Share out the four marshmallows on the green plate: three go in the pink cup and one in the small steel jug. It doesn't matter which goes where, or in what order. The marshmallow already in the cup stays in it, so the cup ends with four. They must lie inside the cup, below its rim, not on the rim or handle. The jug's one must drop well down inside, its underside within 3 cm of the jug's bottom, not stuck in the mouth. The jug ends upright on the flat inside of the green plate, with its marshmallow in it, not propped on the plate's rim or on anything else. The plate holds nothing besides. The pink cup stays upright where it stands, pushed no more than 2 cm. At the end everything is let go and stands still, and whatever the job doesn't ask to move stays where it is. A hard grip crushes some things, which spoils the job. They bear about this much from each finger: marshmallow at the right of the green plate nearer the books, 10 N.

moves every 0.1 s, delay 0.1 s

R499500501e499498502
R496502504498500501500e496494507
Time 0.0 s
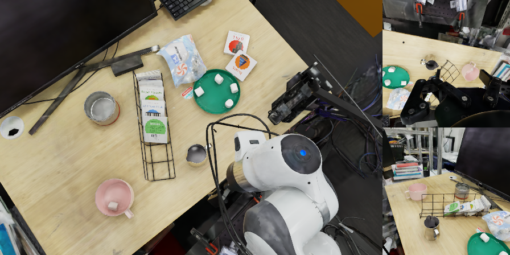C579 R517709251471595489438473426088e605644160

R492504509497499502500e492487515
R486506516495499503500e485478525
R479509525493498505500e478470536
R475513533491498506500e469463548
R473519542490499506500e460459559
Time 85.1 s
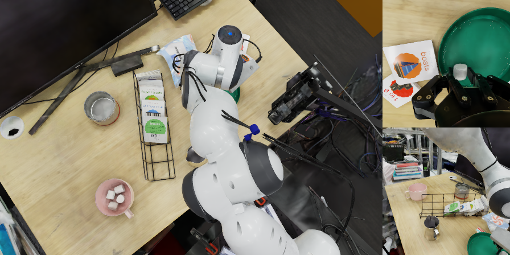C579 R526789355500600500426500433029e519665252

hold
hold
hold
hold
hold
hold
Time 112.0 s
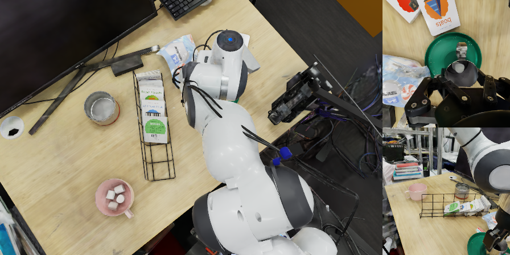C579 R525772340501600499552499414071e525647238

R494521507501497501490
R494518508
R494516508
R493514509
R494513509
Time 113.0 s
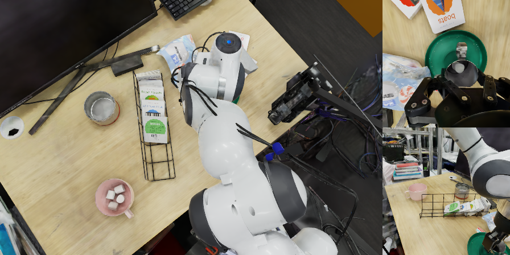C579 R523777341500600500554500416071e523649240

R499500502
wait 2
R500500498
R500500498
R500500498
R500500498
R500500498
R500500498
R500500498
R500500498
R500500498
R500500498
R500500498
R500500498
R500500498
R500500498499501501518
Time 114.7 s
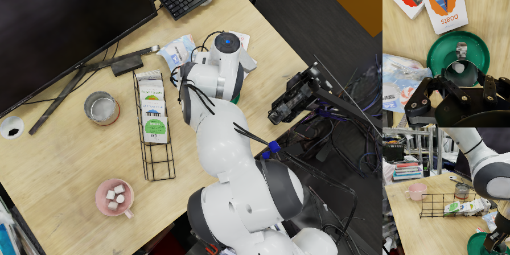C579 R523777343500600501554500416071e522650241

R500500498499501501518
R500500498499501501518
R500499498499500500511
R500498499
R500498500
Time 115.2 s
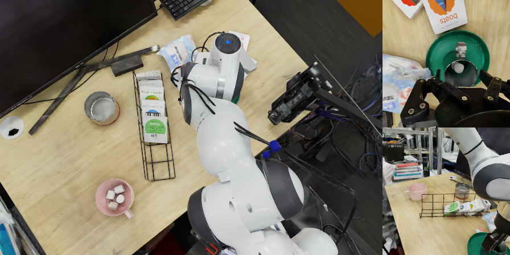C579 R523778342500600500554500416088e523650241

R500498500
R500498500
R500498500
R500498500
R500498500
R500497500
R500486501
R501476501
R501458500
R502445499
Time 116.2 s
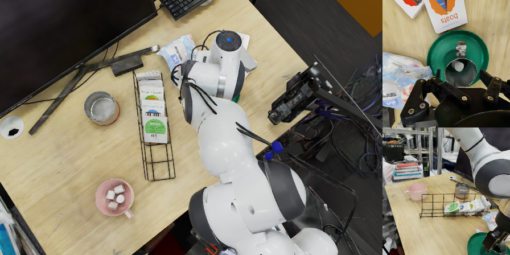C579 R523773343499600499554500416088e524648239

R501446497
R500453496
R500472496
R501487496
R501498497
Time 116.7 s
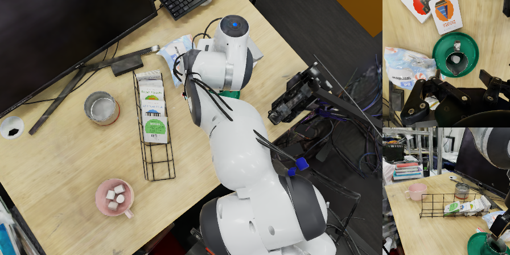C579 R523757343498600500554501416088e528642234

R502502497
R502503498
R502503498
R502503498
R502503499
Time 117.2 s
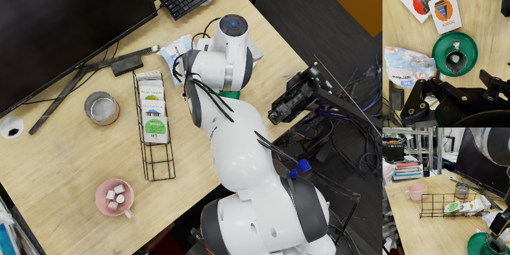C579 R523757342499600499554500416088e529641234

R502502501
R502502502
R501501503
R501501503
R500501503
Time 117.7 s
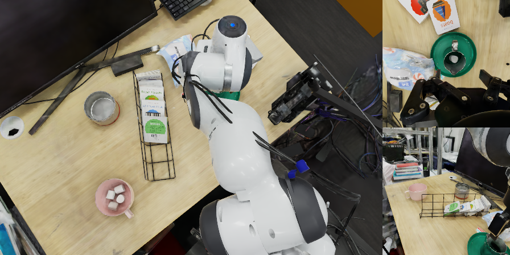C579 R523757341500600499554499416088e528642234

R499500503
R499500503
R499500503
R499500503
R499500502
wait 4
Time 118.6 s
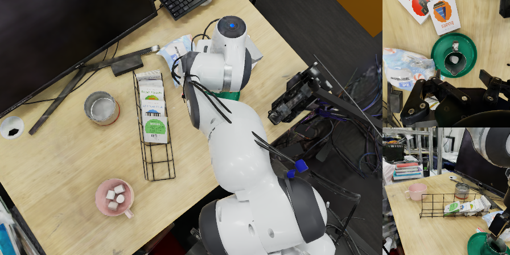C579 R523757342500600500554499416088e528642234

hold
hold
hold
hold
hold
